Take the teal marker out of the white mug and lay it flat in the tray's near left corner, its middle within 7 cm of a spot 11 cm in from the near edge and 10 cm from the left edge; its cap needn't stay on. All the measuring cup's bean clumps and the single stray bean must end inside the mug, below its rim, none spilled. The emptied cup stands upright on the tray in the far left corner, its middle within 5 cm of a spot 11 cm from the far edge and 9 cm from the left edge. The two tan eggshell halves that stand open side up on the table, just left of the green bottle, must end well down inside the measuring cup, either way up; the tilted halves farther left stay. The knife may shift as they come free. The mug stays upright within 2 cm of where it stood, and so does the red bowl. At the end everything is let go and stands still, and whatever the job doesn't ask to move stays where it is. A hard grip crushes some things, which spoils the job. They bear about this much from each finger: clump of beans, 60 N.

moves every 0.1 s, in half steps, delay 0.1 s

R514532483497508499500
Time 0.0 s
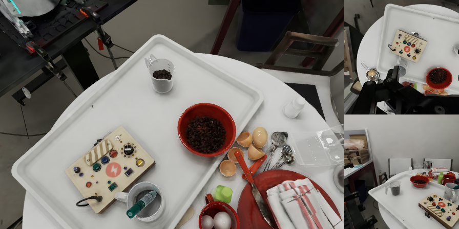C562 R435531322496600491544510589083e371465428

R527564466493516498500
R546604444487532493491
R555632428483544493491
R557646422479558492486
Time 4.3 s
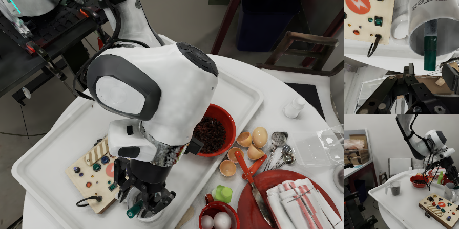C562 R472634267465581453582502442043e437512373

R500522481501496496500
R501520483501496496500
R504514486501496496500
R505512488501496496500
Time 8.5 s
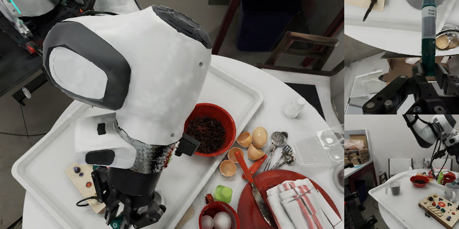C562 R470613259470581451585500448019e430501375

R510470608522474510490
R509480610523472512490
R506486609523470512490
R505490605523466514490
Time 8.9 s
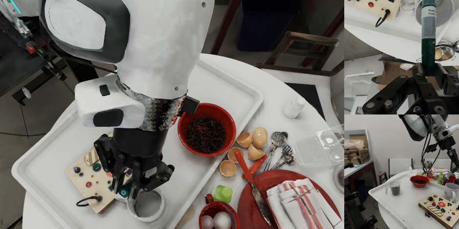C562 R474608273474585454592507461019e426492380

R501492585518472511490
R503494583521470512490
R505496584521466512490
R504498566518472511490
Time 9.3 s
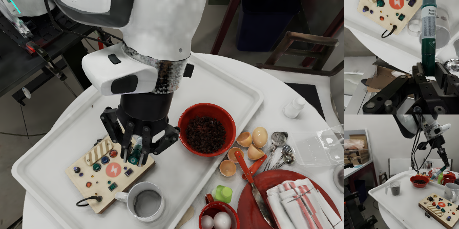C562 R476607286477588458596516479019e423486385

R505500570520470511490
R507502575523466512490
R509504583527462513490
R511506589529458512490
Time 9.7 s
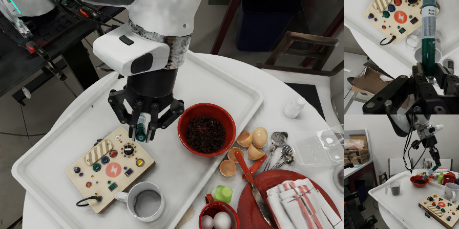C562 R479608298479590462597522499019e420483388

R510506587529458514490
R507506584528456515490
R508506581528456515490
R508508581529458514490
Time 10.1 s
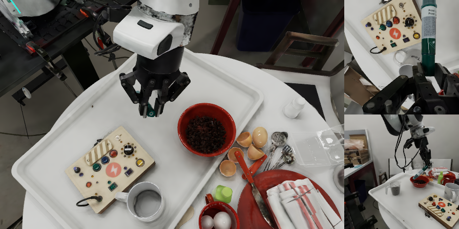C562 R483610312481593470593527526019e419480391

R508510579529458514490
R510510579529458514490
R512512578529456514490
R512514578529456514490
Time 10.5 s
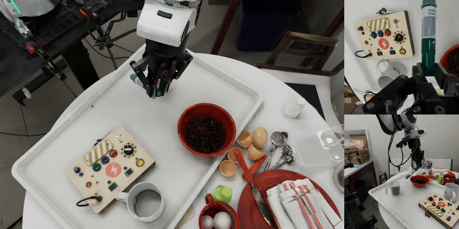C562 R486612325481596478581528551019e418479393

R513516577528458515490
R513516577528458515490
R517520581529458514490
R519524582529458514490
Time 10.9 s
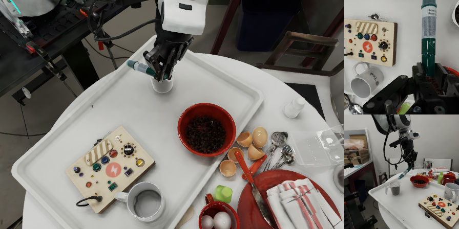C562 R488614339479597485563525573019e419479394

R521528581529458514490
R523534581529460514490
R520530557524472509490
R522534556522474510490
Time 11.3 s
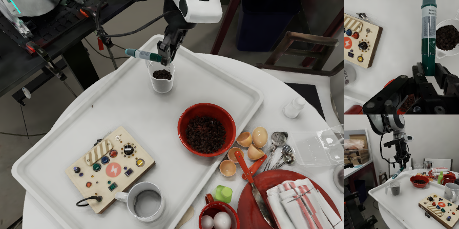C562 R491617353475596491543519589019e420480395

R525536559522472510490
R525534555520476511490
R532540561520478511490
R535544567520478511490
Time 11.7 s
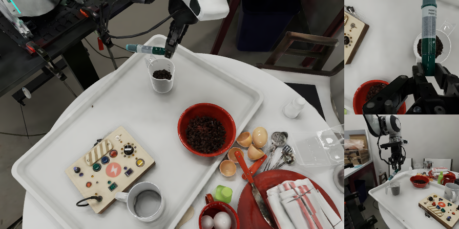C562 R492621363472596495527513595019e423481394

R539548572522476510490
R534538550518484509490
R536544548515488508490
R536550548513490507490
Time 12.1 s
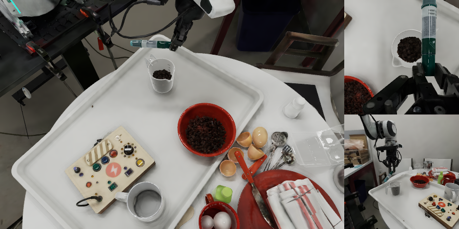C562 R495627374469595498513506599019e428485394

R536560556513490507490
R533554546511494507490
R533566538508498504490
R534578529505502503490
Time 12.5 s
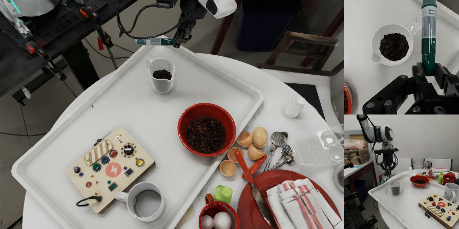C562 R496633383466594500506502600019e432489394

R534592527
R533578513500506500490
R529586499497506499490
R527588485496508499490
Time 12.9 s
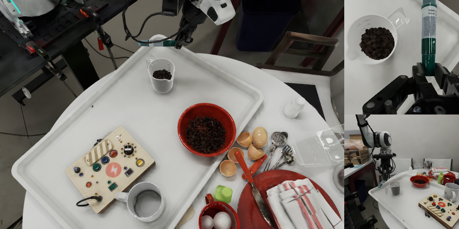C562 R498642389465594503504498600019e438494392

R525588480496508499490
R525572478496508499490
R525566480496506499490
R525560480495506497490
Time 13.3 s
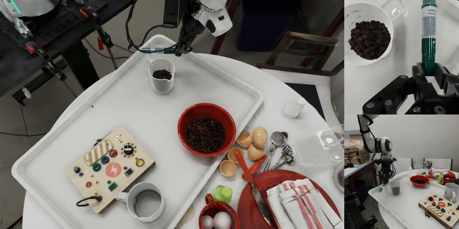C562 R498651390464593504505498600019e442500391

R525556480493506498490
R523552480494506500490
R521548481494506500490
R521546479494506500490
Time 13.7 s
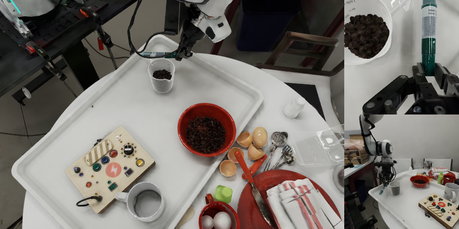C562 R498656390465593504504497600019e444504390

R521544479493508498490
R519544480493508498490
R519544480493506498490
R519538480494506500490
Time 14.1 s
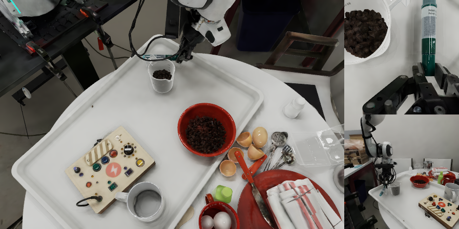C562 R499659390465594504505497600019e445506389

R519532480494506500490
R519526480494506500490
R517524480494506500490
R514522479494506500490
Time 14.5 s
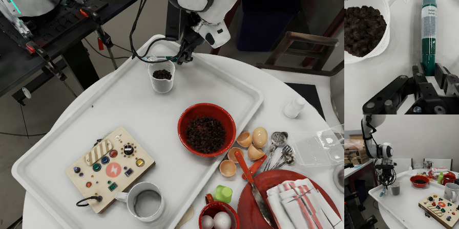C562 R499661390465594504505497600019e446508389

R514522479494506500490
R514520483494506500490
R510516491
R507510496
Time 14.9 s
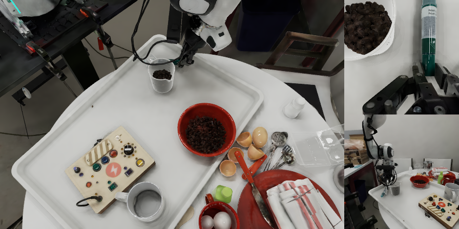C562 R500663387465594503507500600019e447509390

R504504499
hold
hold
hold
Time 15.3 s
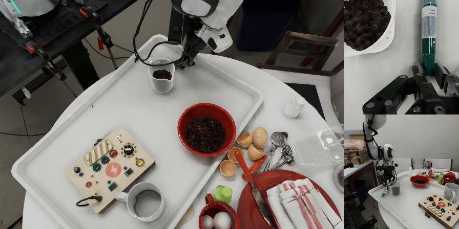C562 R501664387465594502508501600019e448511390

hold
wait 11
R496498501502498499517
R496498501502498499517
R496498501502500499517
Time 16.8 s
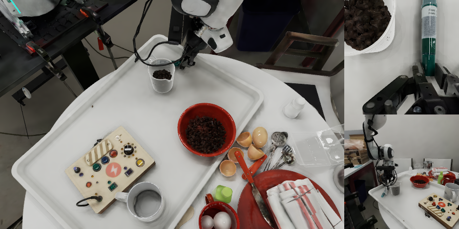C562 R501664387465594502508501600023e448511390

R498498501502500499510
hold
hold
R499496503
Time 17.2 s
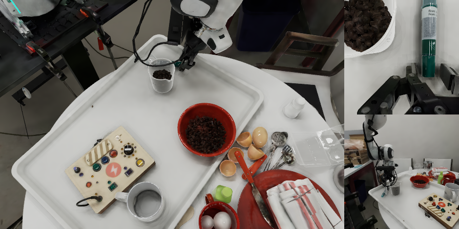C562 R501664387465594502508501600036e448511390

R499496503
R499496503
R501496502
R501496502
R501498504
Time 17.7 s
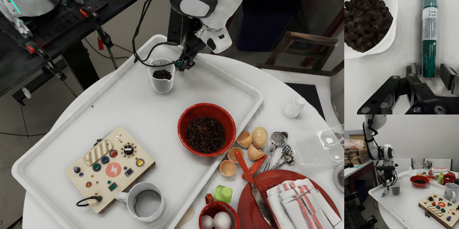C562 R501664387465594502508500600036e447510389

R499474503
R499450503
R498418501507510487500
R494394502511522476500
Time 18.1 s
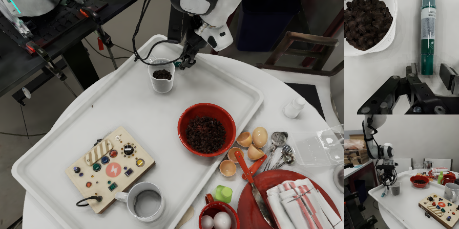C562 R502661387467594503508500600036e445507389

R480376498512538463508
R467368494507548456508
R443376491499558456512
R424384492493562458505
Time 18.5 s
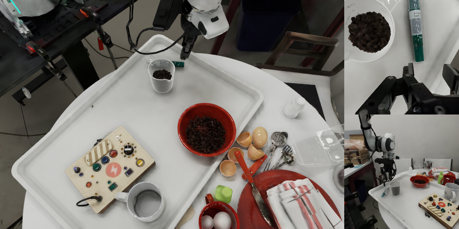C562 R503645386487598513525491596045e434494388

R403412492482566462507
R388434491474568464500
R379468487468566470500
R380494485463560474500
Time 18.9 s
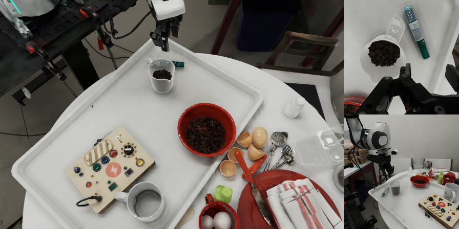C562 R490634383511599505551490585052e420479396

R405512485462548480500e569502648
R424524484463540482500e595528646
R448522481469532487500e585532620
R469516474474522491500e572532591
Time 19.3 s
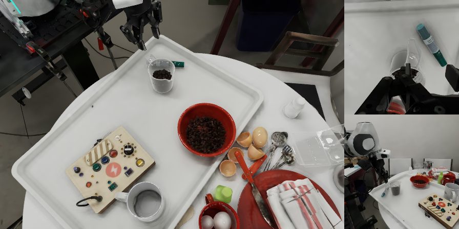C562 R476635383518598490566495575052e423476409

R489512472480514496500
R506508473489508497500
R514504471493506498500
R515502474495506497500
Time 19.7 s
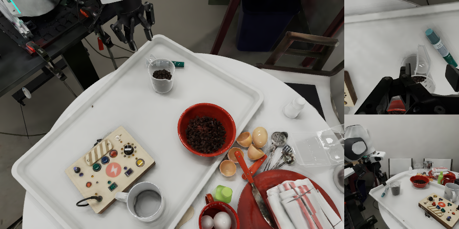C562 R471636383520596482570499571052e429479419

R516502476496504499500
R518502484
R516504491
R511506496
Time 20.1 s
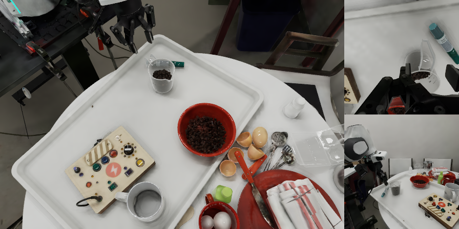C562 R472636380521596480572499570052e430479419

R504506499
hold
hold
hold
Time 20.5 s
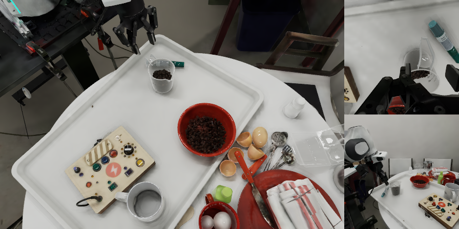C562 R474637380520596479572500570052e431480420

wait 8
R501496502
R501496502
R501496502
hold
hold
